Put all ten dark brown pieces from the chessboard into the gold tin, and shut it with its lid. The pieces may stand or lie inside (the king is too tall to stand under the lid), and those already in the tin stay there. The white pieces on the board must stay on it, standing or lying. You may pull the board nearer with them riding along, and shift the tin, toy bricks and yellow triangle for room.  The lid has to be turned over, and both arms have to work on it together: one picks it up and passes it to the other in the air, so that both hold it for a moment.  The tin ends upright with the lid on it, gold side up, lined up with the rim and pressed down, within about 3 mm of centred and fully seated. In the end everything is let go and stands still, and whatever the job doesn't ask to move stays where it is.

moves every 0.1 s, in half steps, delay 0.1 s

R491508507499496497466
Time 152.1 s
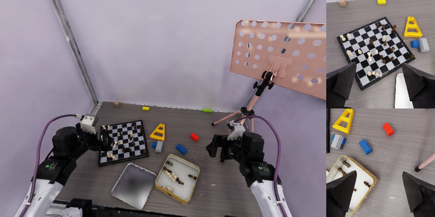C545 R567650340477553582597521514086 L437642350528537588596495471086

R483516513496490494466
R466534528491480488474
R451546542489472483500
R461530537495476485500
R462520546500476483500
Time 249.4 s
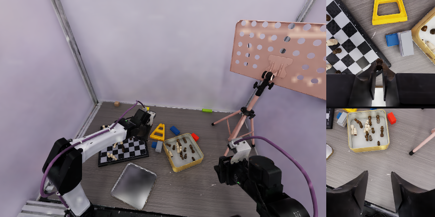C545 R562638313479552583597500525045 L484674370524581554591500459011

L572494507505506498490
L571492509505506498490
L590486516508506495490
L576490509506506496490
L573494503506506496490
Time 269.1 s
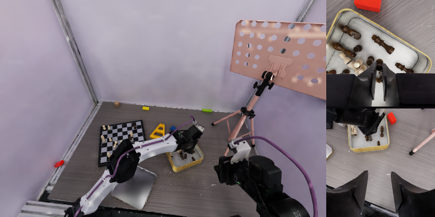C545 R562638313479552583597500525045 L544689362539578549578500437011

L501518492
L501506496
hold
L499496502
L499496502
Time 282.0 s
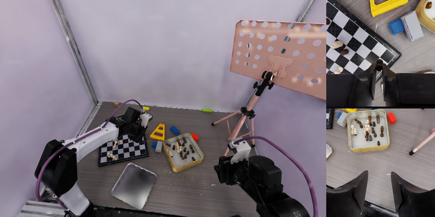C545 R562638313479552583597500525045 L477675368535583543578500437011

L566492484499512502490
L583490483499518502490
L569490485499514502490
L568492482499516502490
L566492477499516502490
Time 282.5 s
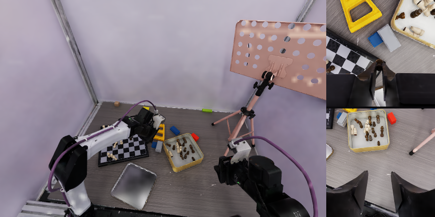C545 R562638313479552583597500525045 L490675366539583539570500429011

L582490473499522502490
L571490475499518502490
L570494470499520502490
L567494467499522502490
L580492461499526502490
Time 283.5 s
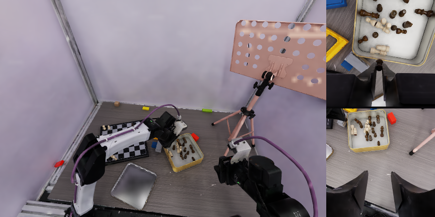C545 R562638313479552583597500525045 L517674358547583529551501414011

L560516458497524501490
L552536462497522503490
L556546463499522502490
L551554472500518500490
L539548480501514496490
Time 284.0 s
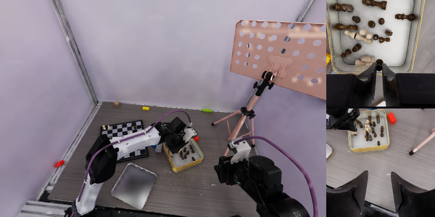C545 R562638313479552583597500525045 L528681352548585520539500408011

L524538492505508493490
L515538495504504495490
L512538496
L514526497
L512522496
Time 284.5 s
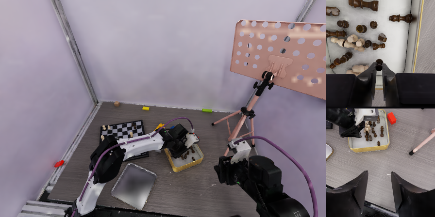C545 R562638313479552583597500525045 L530689351550584519536500407011

L509522493
L507524492
L507526492
L507526492
L505520491
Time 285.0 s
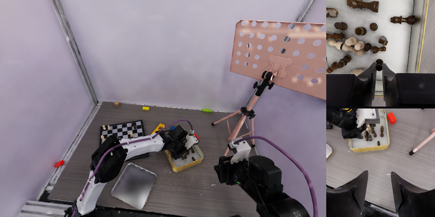C545 R562638313479552583597500525045 L531692351551584520536500407011

L505514491
L505508491
L505506491
L503508491
L503508491
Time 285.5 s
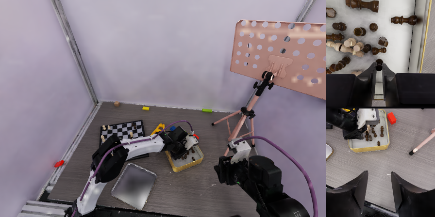C545 R562638313479552583597500525045 L531694352551584520536500407011

L503506491
L505504491
L505502493
hold
hold
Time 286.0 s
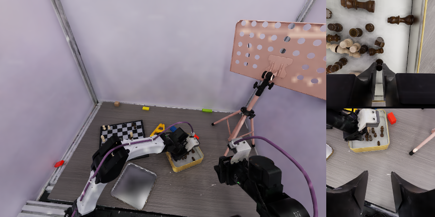C545 R562638313479552583597500525045 L532694350551584519535500406011

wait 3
L497500501500500500514
L497500501500500500510
L497500501500500500509
hold
L499498502
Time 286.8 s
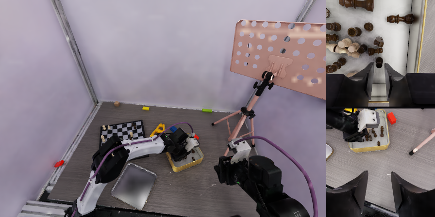C545 R562638313479552583597500525045 L532695350551584519535500406021

hold
L499480502
L499462502
L499424502
L501386503
L478362520501488498506
L450358533501478498506
L416396537498468499505
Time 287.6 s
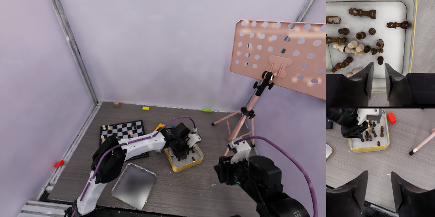C545 R562638313479552583597500525045 L533687351551584519535500406022

L399424550500458500500
L404444552500458500500
L404466548499456502500
L409476545500458500500
L411478540502458501500
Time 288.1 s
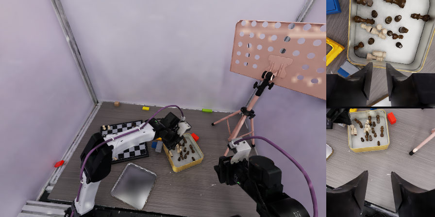C545 R562638313479552583597500525045 L519678359546585527552499414026

L411468546505458498500
L413458551508456495500
L420458550511458493500
L412462549511456493500
L411466546511456493500
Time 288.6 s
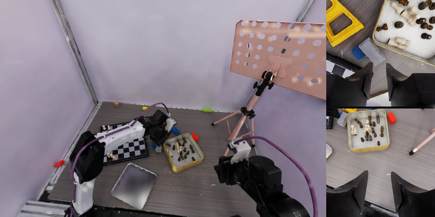C545 R562638313479552583597500525045 L502680366537587534569499427026

L412468542509458493500
L408466543511458493500
L408466541510458495500
L407468538510458495500
L406470536510458495500
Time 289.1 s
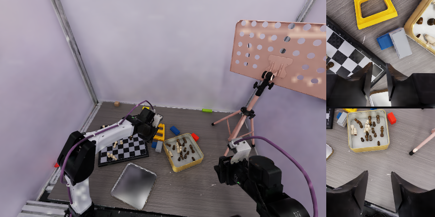C545 R562638313479552583597500525045 L486681371529586541583499444026

L400474534510458495500
L402474530510458497500
L429472525511466498500
L438470524511470498500
L446472521511474498500
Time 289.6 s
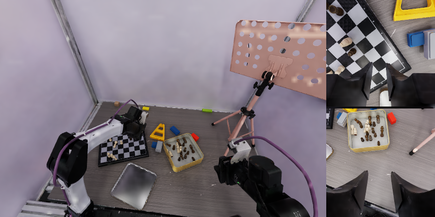C545 R562638313479552583597500525045 L470682375520586546592500461026

L442472519510474497500
L442472519511474498500
L451470518511476498500
L463470514511480498500
L467468514510482497500
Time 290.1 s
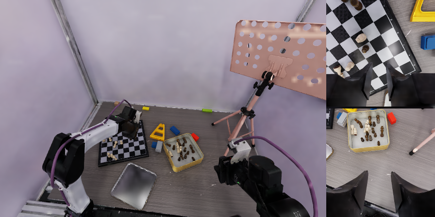C545 R562638313479552583597500525045 L462683377515586549596500471026

L467468514509484499500
L467470514509484499500
L466470511509484499500
L469470510509484499500
L473470509509486499500
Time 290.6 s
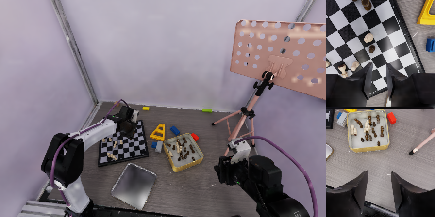C545 R562638313479552583597500525045 L459683378513586549597500475026

L478468509509486499500
L482468508511488500500
L485468507511488500500
L485468507509490499500
L485468507509490499500
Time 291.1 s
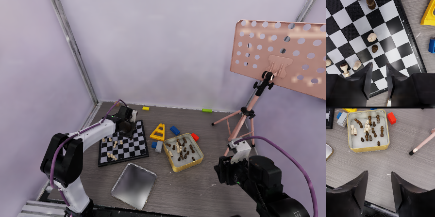C545 R562638313479552583597500525045 L458683378512586549597500476026

L487470506509492499500
L490480505506494500500
L495492502
L497504501
L500508500
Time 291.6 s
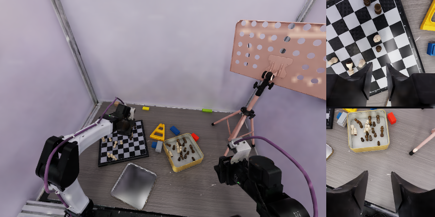C545 R562638313479552583597500525045 L456678379510583554598501481026

L500508500
L501508498
L503508499
L503506499
L500506500
L500506500
L503506499
L502506501
L500506500
L500506500
L500504500
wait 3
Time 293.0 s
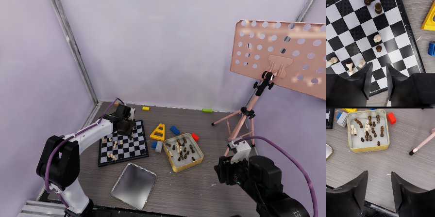C545 R562638313479552583597500525045 L456679379510584554598501481026

hold
L501510503
L500522506
L500540513
L497552514
L497548514
L501538515
L505526517
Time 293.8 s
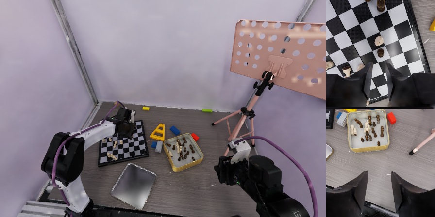C545 R562638313479552583597500525045 L455687380509585552598501482026

L506520517
L504520512
L503520510
L502514507
L502514507
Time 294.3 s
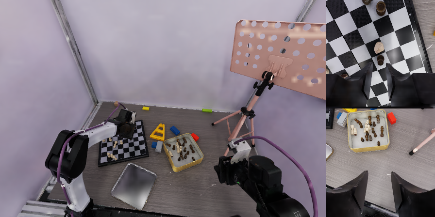C545 R562638313479552583597500525045 L455691383509584553598501482026

L502514505
L502518505
L501514503
L502510501
L502504501
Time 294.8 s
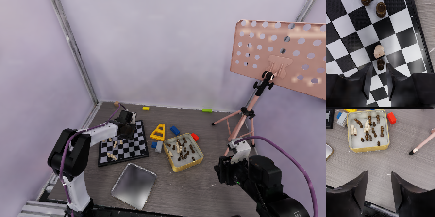C545 R562638313479552583597500525045 L455694384509584554598501482026

hold
hold
hold
L501502498500502500479
L501502498500502500479
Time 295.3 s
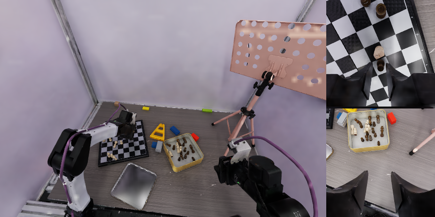C545 R562638313479552583597500525045 L456694384509584554598501482026

L501500498500502500486
L502500501500500500495
L502500501500500500495
L500498500500500500495
L500482500
L500462500
L502422501
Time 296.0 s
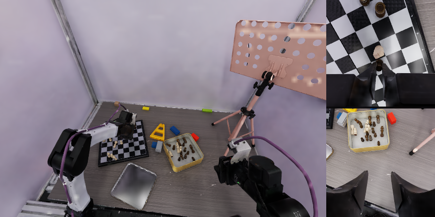C545 R562638313479552583597500525045 L456694384509584554598501481011

L504382501
L531374503503504497490
L555384495506508496490
L568412482503510497490
L586446474501512498490
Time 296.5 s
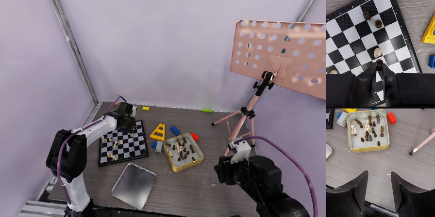C545 R562638313479552583597500525045 L457681387510583555598501480011

L594462477503512499490
L597472485503510497490
L569482491
L570490496502504501490
L570490496502504501490
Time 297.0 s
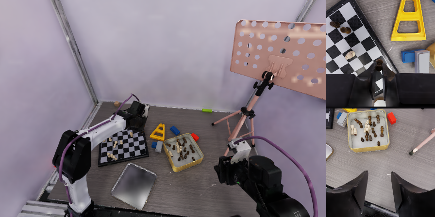C545 R562638313479552583597500525045 L475676384519581555595499468011

L587486496504506499490
L574484495504506499490
L574486491504506499490
L573486493504504499490
L588484494507506498490
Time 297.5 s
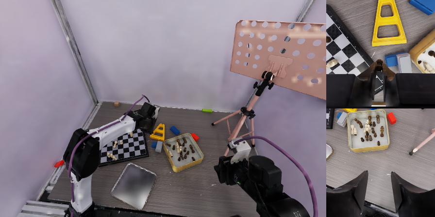C545 R562638313479552583597500525045 L489676383524581554592499461011

L574484491504504499490
L574486484504506499490
L573484486505506498490
L586484485507508498490
L571486486504506499490
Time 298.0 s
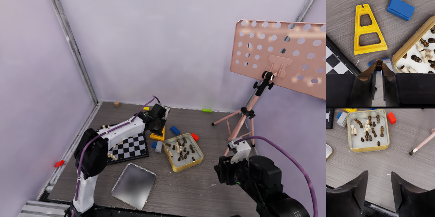C545 R562638313479552583597500525045 L502676382528579554590499455011

L573486480504506499490
L572486477504506499490
L584484475507508498490
L570486479507506498490
L572488473504508499490
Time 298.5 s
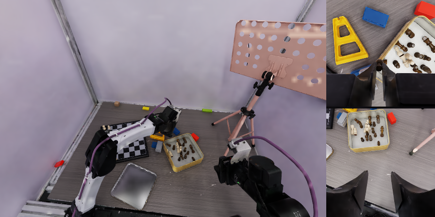C545 R562638313479552583597500525045 L518676378534577554585499447011

L574486474505508498490
L586482474508508496490
L567486474507506498490
L567500467504508499490
L566510471504508499490
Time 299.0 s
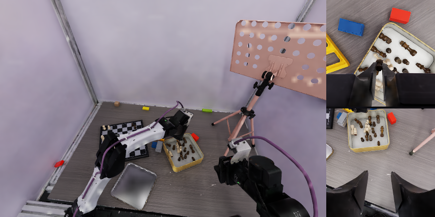C545 R562638313479552583597500525045 L532676374540575553580499440011

L575514474506508500490
L559510479506506500490
L543520482506504500490
L522524491
L515524501508498496490
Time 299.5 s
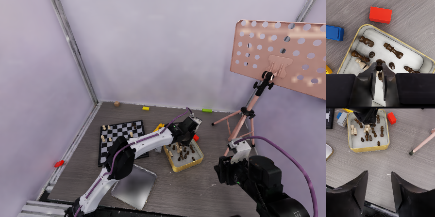C545 R562638313479552583597500525045 L542682369543575550576500435011

L513534500505498498490
L511534500
L515522501505498498490
L513516500505498498490
L511514498505498498490
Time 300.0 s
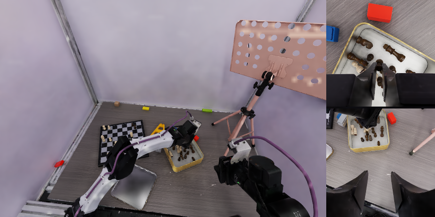C545 R562638313479552583597500525045 L542688370543575551576500435011

L510516497
L510520497
L510518497
L510512497
L508508496
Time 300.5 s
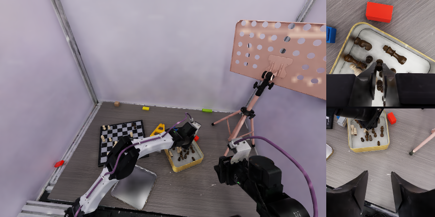C545 R562638313479552583597500525045 L543691370544574551576499435011

L508502496
L508500496
L506502496
L505504493
L504504495
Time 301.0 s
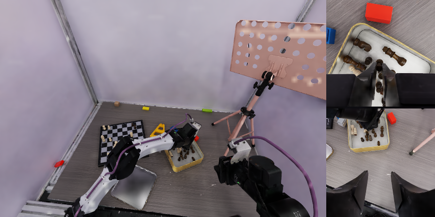C545 R562638313479552583597500525045 L544691370544573552576500435011

hold
hold
L499498504
L499496502
L499496502
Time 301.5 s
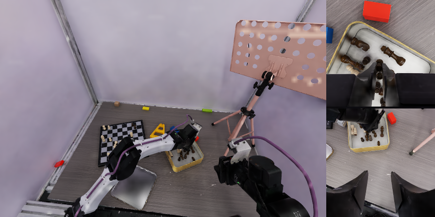C545 R562638313479552583597500525045 L544692369543573552576501435011

L499496502
L499496502
L499496502
L499496502
L499496502
L499496502
L500496500
L500496500
L500496500
hold
L500496500
hold
hold
L501496498
L501496498500500500514
L501496498500500500510
L500496500500500500509
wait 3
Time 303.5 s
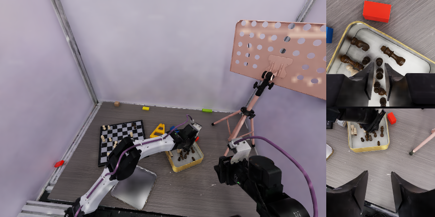C545 R562638313479552583597500525045 L544692369543573552577501436021

L500480500
L502462501
L499424504
L494392504501498498500
L466402517497490501508
L442420525495484502508
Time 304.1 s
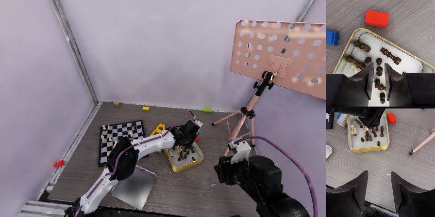C545 R562638313479552583597500525045 L545683370544573553577501436021

L420444532494480504506
L404462548494474504500
L402464553495472502500
L402472553497470501500
L399484548495470502500
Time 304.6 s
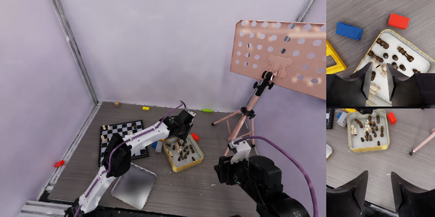C545 R562638313479552583597500525045 L535676376537575554583499444028

L399492544495472502500
L399494544495472502500
L425490530499478502500
L426486528499478502500
L422484527499478502500
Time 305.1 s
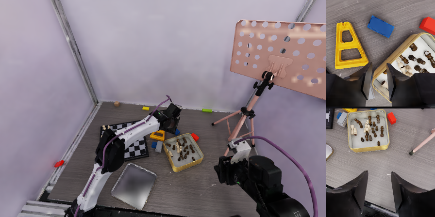C545 R562638313479552583597500525045 L518677386526578557591499459028

L408486530497476501500
L391488535497472503500
L387490535497470503500
L389492530497470503500
L394494523497472503500
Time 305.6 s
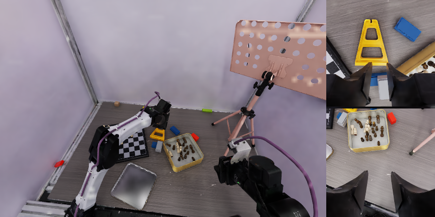C545 R562638313479552583597500525045 L503677393517580557596499473028

L395496519497474503500
L393494518497474503500
L391494518497474503500
L390494515499474504500
L393496512499474504500
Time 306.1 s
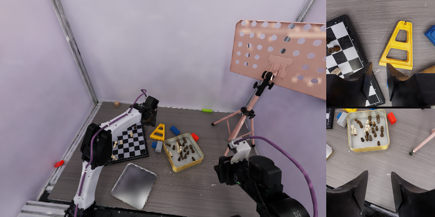C545 R562638313479552583597500525045 L487679397509582557599499487028

L421494507499480504500
L431492507499482502500
L438492505499484502500
L440494501499486502500
L438494501499486504500
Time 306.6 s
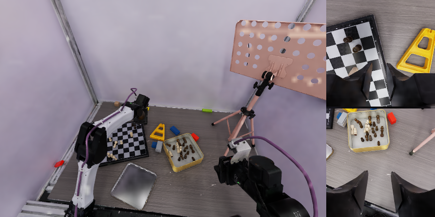C545 R562638313479552583597500525045 L472680400501583555600499499028

L446492497499488504500
L458490498501490503500
L463490495501492503500
L464490493499492502500
L463490497501492503500
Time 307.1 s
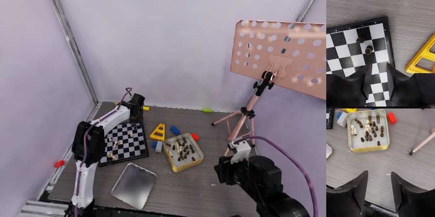C545 R562638313479552583597500525045 L466681401498584554600500504028

L463490497501492503500
L463490497501492503500
L470488495501494503500
L476488495501494503500
L481488493
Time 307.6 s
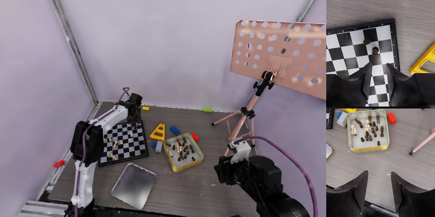C545 R562638313479552583597500525045 L463681402496584554600500507028

L484488492
L484488492
L484488492
L484488492
L487492495
L491498497
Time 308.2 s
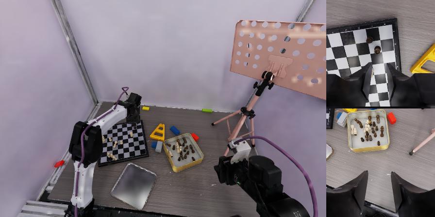C545 R562638313479552583597500525045 L461680402495584554600500508028

L496504499
L501508498
L503506499
L502504501
L502504501
L502504501
L502504501
L502504501
L502504501
L502504501
L502504501
L502504501
L502504501
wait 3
L501514503
L502524507
L500542511
